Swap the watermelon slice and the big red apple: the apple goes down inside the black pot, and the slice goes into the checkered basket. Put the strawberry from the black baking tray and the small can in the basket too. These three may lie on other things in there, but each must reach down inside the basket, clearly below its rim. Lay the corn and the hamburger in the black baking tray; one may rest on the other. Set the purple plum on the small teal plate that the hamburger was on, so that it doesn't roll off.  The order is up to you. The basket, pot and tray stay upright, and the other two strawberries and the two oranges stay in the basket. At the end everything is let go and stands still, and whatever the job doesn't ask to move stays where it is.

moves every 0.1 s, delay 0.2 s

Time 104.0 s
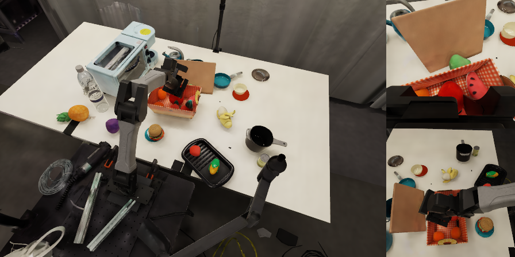C557 R477715441529583548586500448060

R500498500500500499495
R500487500500500499495
R500475500500500500505
R503457499501501499500
R507441499503503498500
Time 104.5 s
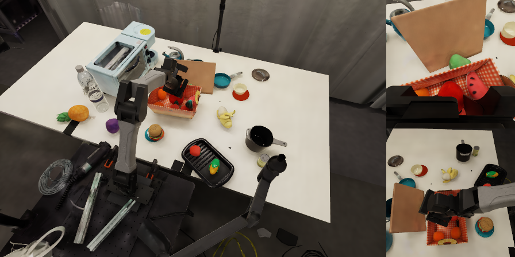C557 R477715441529583547586499448060

R507442497504504498500
R508446492504504498500
R507458491503504498500
R507468492503504498500
R506474495503503498500
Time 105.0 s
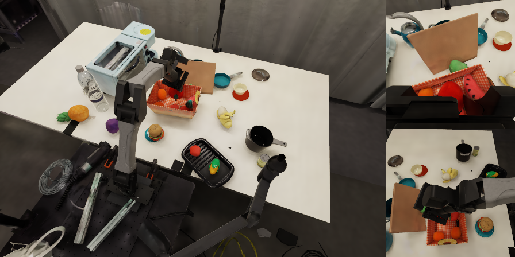C557 R478703441530583548585500448060

R505477496503503498500
R506476497504502498500
R506476499504502497500
R506476500504502497500
R505481501504502498500
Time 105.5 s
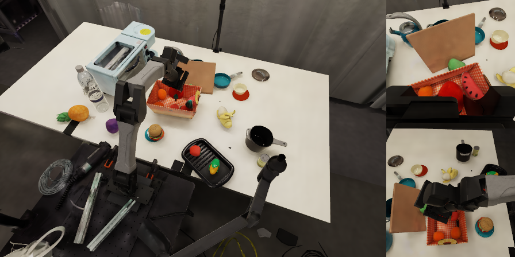C557 R478701440530583546585499447060

R502489501
hold
R500506500
R499507500
R499507500
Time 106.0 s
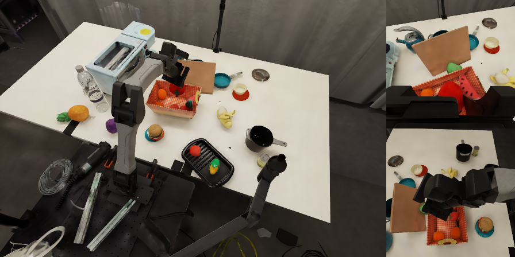C557 R480693440533580550583500445060

R499507500
R499507500
R499507500
R499506500
R499506500
R499506500
R501491499500502499500
R502476498501504498500
R513457492504508497500
R522441487506511495500
R531446479506512495500
R536452471505512495500
R537457468505510495500
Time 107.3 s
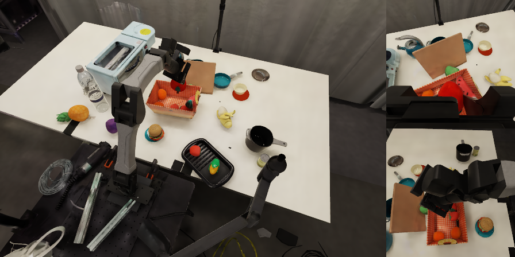C557 R483685439538578549580499439060

R525465476504507496500
R524471478504505496500
R525476477504504496500
R530478473504504496500
R524480478504503496500
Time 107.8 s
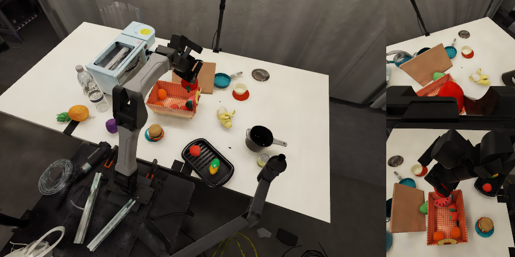C557 R496676431547575547571499430060

R527480480505502496500
R527481482505501495500
R531483479505501495500
R524483484505500495500
R527482483505501495500
